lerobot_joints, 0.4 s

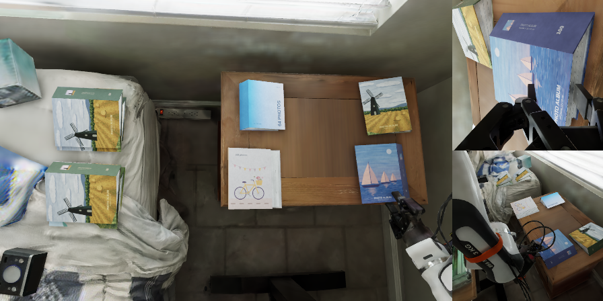R joints -60 42 12 -139 131 135 84, 395 -245 10, 77 2 -63, -63 -3 -77, 46. Camera 427 323 876, 15 -9 -98, -5 -100 8
{"j1.pos": -59.7, "j2.pos": 41.7, "j3.pos": 11.7, "j4.pos": -138.6, "j5.pos": 131.3, "j6.pos": 135.2, "j7.pos": 84.5, "grip.pos": 53}

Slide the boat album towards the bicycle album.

{"j1.pos": -59.7, "j2.pos": 43.9, "j3.pos": 11.7, "j4.pos": -136.9, "j5.pos": 131.8, "j6.pos": 135.6, "j7.pos": 84.0, "grip.pos": 53}
